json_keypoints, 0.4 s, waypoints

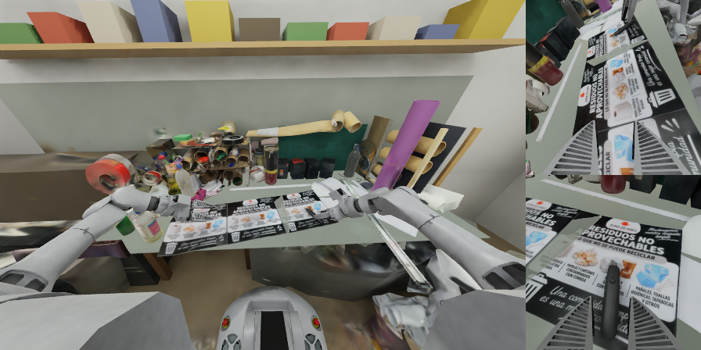R 463 -277 44, 54 35 -76, 54 -84 0, 51. L 413 291 115, 41 -66 -63, -88 -12 -45, 52. Base. Camera -122 25 651, 86 1 -51, 0 -100 -2
{"right": {"points": [398.0, -319.8, 135.3, 443.9, -247.7, 44.0, 482.2, -307.0, 43.7]}, "left": {"points": [363.2, 370.3, 189.8, 381.2, 286.4, 98.6, 444.4, 295.3, 131.0]}, "base": [0.0, 0.0, 0.000]}

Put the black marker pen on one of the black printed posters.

{"right": {"points": [399.9, -319.0, 115.9, 445.5, -246.5, 24.6, 484.4, -306.6, 24.3]}, "left": {"points": [363.1, 370.3, 189.7, 381.0, 286.4, 98.4, 444.4, 295.3, 130.9]}, "base": [-0.1, -0.1, 0.000]}
